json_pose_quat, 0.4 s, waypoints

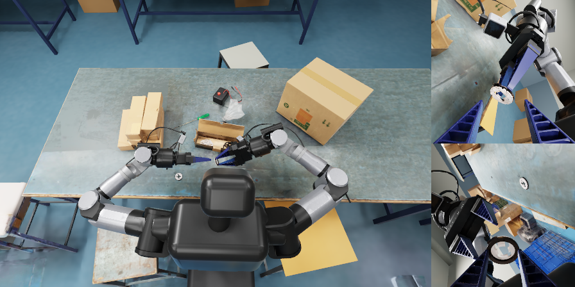R 310 1 177, -13 92 -37, -37 -39 -84, 37. L 313 51 188, 11 -98 -14, -47 -17 87, 54. Camera -123 -6 1112, 49 2 -87, 2 -100 -2
{"right": {"position": [0.310, 0.001, 0.177], "rotation": [0.537, -0.819, 0.121, 0.160], "gripper": 0.037}, "left": {"position": [0.313, 0.051, 0.188], "rotation": [0.626, 0.740, -0.147, 0.198], "gripper": 0.054}}

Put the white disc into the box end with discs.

{"right": {"position": [0.312, 0.005, 0.187], "rotation": [0.616, -0.753, 0.142, 0.183], "gripper": 0.026}, "left": {"position": [0.311, 0.047, 0.192], "rotation": [0.661, 0.705, -0.158, 0.202]}}
